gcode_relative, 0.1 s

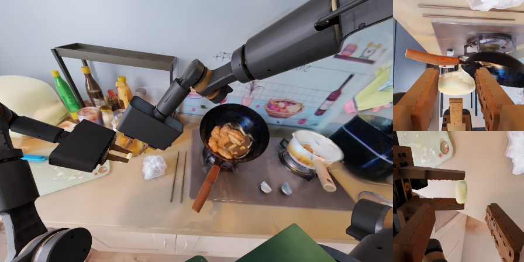R 491 10 193, 17 52 -84, -28 -79 -54, 33. L 503 42 153, -28 -84 -47, 95 -32 0, 23. Base. Head -24 42. Camera 183 -20 513, 67 -37 -64, -39 -91 12

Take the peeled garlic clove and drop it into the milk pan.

T1 G91 G1 X1.8 Y2.7 Z-9.7 A0.0 B0.0 C0.0 S32.7
T2 G91 G1 X0.0 Y0.0 Z0.0 A0.0 B0.0 C0.0 S17.2
